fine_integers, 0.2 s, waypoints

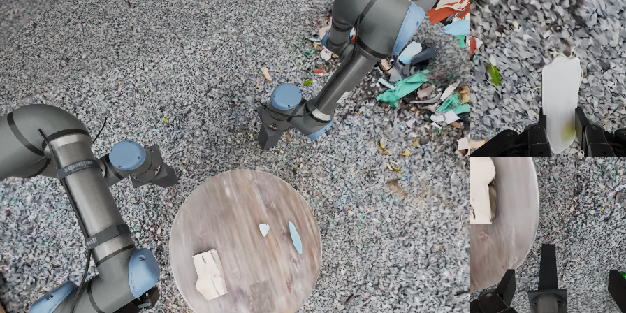R 454 -372 254, -21 1 -98, -6 -100 0, 87. L -96 788 -160, 0 0 -100, 98 -18 0, 29. Camera 358 -32 1057, -21 8 -97, 37 93 0
45381,-37219,25378,-31183,990,3353,8720,-9574,78799,-15983,-24122,-20122,24,2857

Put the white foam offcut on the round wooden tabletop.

45378,-37214,25382,-31194,974,3378,8724,-2022,78546,-11032,-25035,-18968,10,0
